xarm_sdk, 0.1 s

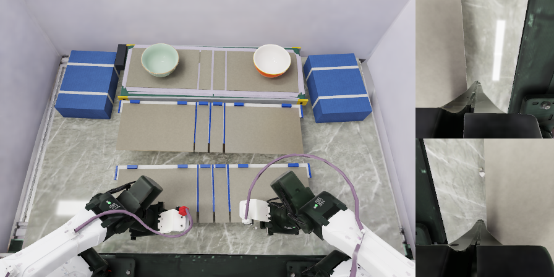R 128 -180 60, -4 37 -93, 100 1 -4, 0. L 117 163 55, -4 -38 -92, -100 -3 6, 0. Camera 6 6 914, 41 1 -91, 2 -100 0
right.set_servo_cartesian([128.2, -180.1, 60.3, -177.7, -21.9, 89.6])
right.set_gripper_position(0)
left.set_servo_cartesian([116.9, 163.0, 54.9, 176.2, -22.2, -86.7])
left.set_gripper_position(0)

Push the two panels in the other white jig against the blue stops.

right.set_servo_cartesian([121.1, -173.2, 73.1, -179.7, -23.5, 90.7])
right.set_gripper_position(4)
left.set_servo_cartesian([123.7, 154.6, 64.8, 179.5, -24.0, -88.2])
